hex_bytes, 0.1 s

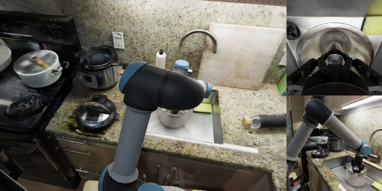R 191 901 772, -3 98 -17, 98 0 -19, 62. Camera 849, 0 72 69, 100 1 0

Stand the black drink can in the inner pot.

80080080080080080018C
